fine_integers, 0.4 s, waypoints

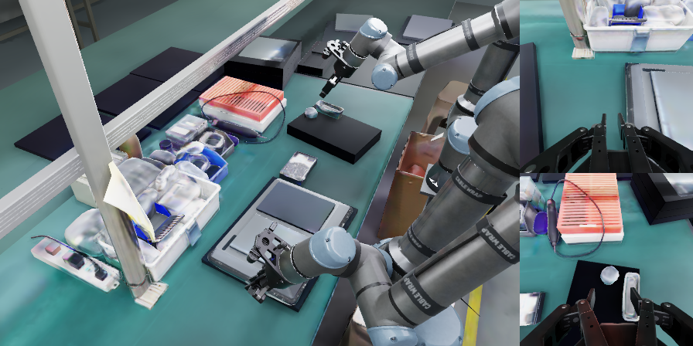R 504 -474 175, 47 -7 -88, -7 -100 4, 60. L 383 349 94, 59 0 -81, 0 -100 0, 22. Camera 108 835 936, 35 -67 -66, -89 -45 -1
50377,-47378,17461,29945,-973,7468,6038,38346,34902,9413,29857,-14,9708,2163

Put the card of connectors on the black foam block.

62594,-32055,19298,29290,5450,8429,6085,38338,34914,9407,29860,-16,9718,2243
